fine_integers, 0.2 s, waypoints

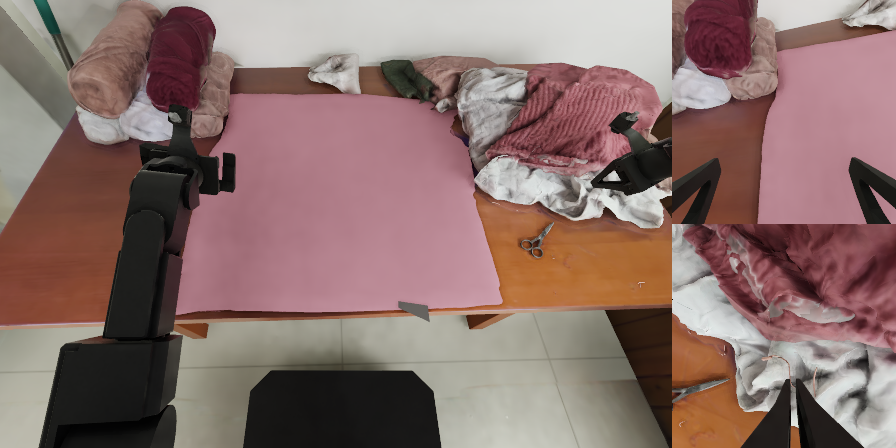R 606 -520 82, 33 17 -93, 46 -89 0, 4. L 611 278 143, 86 10 -51, 0 -98 -18, 99. Base. Camera 219 26 567, 51 0 -86, 0 -100 1
60564,-51974,8151,-29190,-7101,-5563,422,61081,27788,14330,-25921,1297,-14634,9915,0,0,0

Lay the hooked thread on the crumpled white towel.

60640,-51909,8182,-29179,-7092,-5580,0,61077,27782,14321,-25943,1294,-14608,9908,0,0,3
